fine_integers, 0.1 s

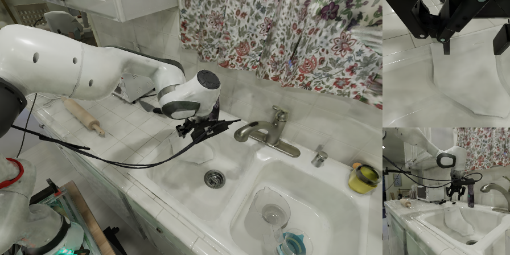R 584 -92 97, 11 33 -94, 96 -27 2, 60. Camera 187 -490 687, 51 50 -70, 70 -72 0
58437,-9249,9750,-23139,-17602,-4340,5957

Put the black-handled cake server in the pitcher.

59442,-4328,10451,-21922,-18287,-4773,5955
